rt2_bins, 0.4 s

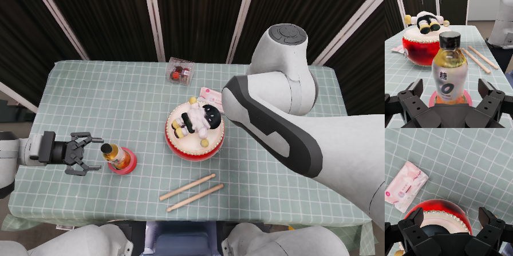R 419 -229 228, 0 0 -100, -94 -33 0, 85. L 301 263 141, 5 -93 -35, -100 -5 -1, 85. Camera 116 -46 848, 37 -1 -93, -1 -100 1

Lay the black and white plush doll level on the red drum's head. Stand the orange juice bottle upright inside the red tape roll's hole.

0 128 128 128 128 128 128 0 128 140 134 128 128 128 1
